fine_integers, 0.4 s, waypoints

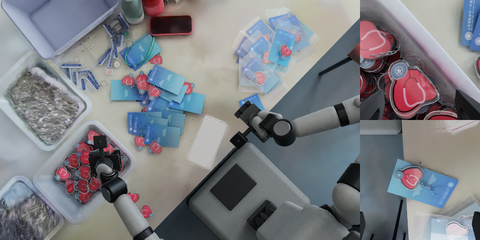R 307 -183 178, 0 -1 -100, 100 0 0, 89. L 600 244 110, 38 -32 -87, -64 -76 0, 60. Camera 424 63 1536, 5 -6 -100, -71 -70 0
30695,-18262,17829,22152,22229,-157,8928,60044,24423,10973,26972,-9845,7216,6021

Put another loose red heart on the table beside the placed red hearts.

30695,-18262,17829,22152,22229,-157,8928,60563,24675,8209,26911,-9872,7318,6148
